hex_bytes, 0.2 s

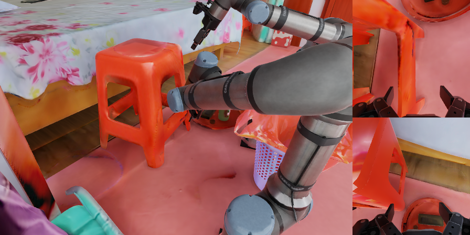R 93 330 1109, -46 87 19, 38 0 92, 87. L 24 558 847, -27 92 28, 82 37 -43, 87. Camera 761, 0 56 83, 100 0 0

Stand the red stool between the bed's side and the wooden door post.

80080080080080080001280079486E800800800024
